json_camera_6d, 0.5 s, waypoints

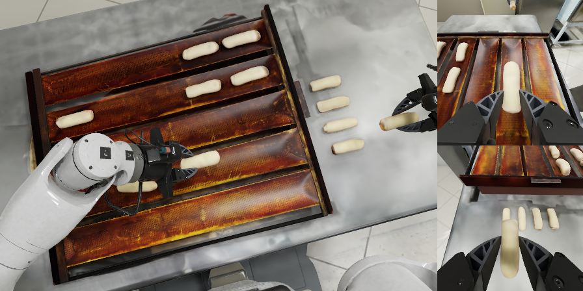R 428 -59 844, -51 31 80, -24 -95 21, 31. L -60 40 806, 64 4 77, 24 94 -24, 32. Camera 940, 0 -24 -97
{"right": {"position": [0.428, -0.059, 0.844], "rotation": [-0.828, 0.084, -0.555, -0.239, -0.947, 0.214], "gripper": 0.031}, "left": {"position": [-0.060, 0.040, 0.806], "rotation": [0.734, -0.333, -0.592, 0.236, 0.942, -0.238], "gripper": 0.032}}

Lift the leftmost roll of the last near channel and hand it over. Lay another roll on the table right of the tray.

{"right": {"position": [0.466, -0.034, 0.944], "rotation": [-0.832, 0.075, -0.549, -0.237, -0.944, 0.229], "gripper": 0.029}, "left": {"position": [-0.060, 0.041, 0.806], "rotation": [0.733, -0.334, -0.593, 0.235, 0.942, -0.241], "gripper": 0.030}}
